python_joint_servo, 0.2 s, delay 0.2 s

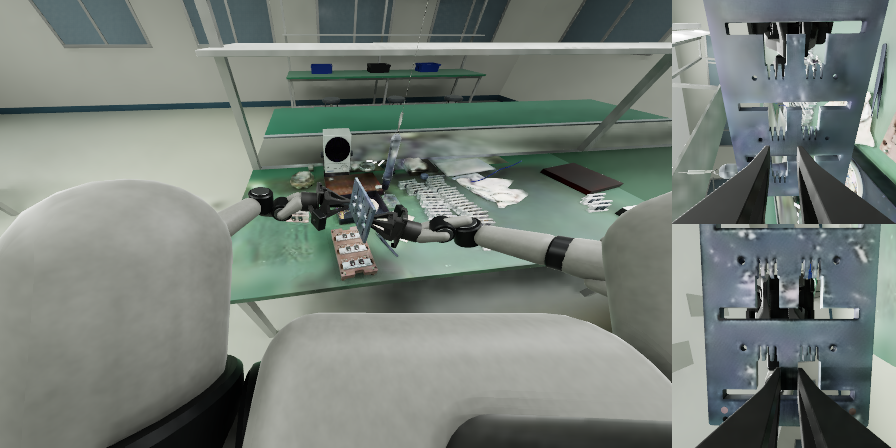R joints -33 60 -57 -101 134 43 -33, 443 -38 189, 26 96 9, -17 13 -98, 12. L joints -31 42 -36 -87 -43 -60 -1, 507 28 198, 13 -98 -17, -15 15 -98, 20. Torso joints 572. Base. Camera 62 59 566, 70 0 -72, 0 -100 0
right.servo_j([-0.578, 1.043, -0.991, -1.768, 2.341, 0.750, -0.573])
right.gripper.move(0.012)
left.servo_j([-0.542, 0.724, -0.627, -1.524, -0.754, -1.039, -0.015])
left.gripper.move(0.020)
torso.move(0.572)
base.move(0.000, 0.000, 0.000)

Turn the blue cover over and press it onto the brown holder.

right.servo_j([-0.578, 1.040, -0.989, -1.769, 2.343, 0.751, -0.577])
right.gripper.move(0.000)
left.servo_j([-0.541, 0.724, -0.630, -1.524, -0.754, -1.040, -0.018])
